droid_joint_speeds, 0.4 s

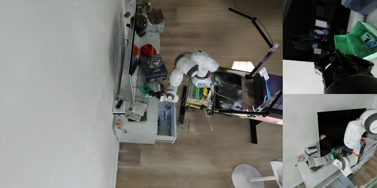R joints 51 48 -2 -129 -127 98 80, 507 270 625, 99 -7 -13, -14 -18 -97, 3. Camera 308 1256 2320, 13 -49 -87, -97 -25 0

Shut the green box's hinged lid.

[0.04, 0.33, 0.10, 0.18, 0.28, -0.54, 0.68, 0.99]
